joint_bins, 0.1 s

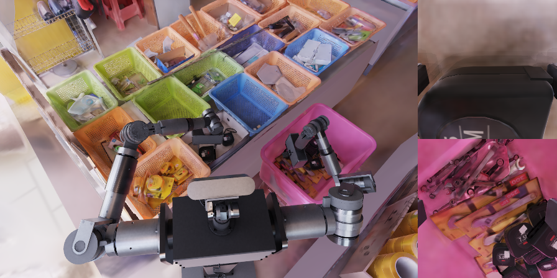R joints 137 -52 -109 -100 57 128 -61, 383 -415 -7, 2 3 -100, 100 2 2, 80. L joints -16 107 32 -63 -120 69 -68, 483 12 36, 2 5 -100, -4 -100 -5, 80. Camera -150 36 1176, 51 -3 -86, -9 -100 -2

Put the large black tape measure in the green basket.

128 128 128 128 128 128 128 255 133 127 122 132 132 135 129 252
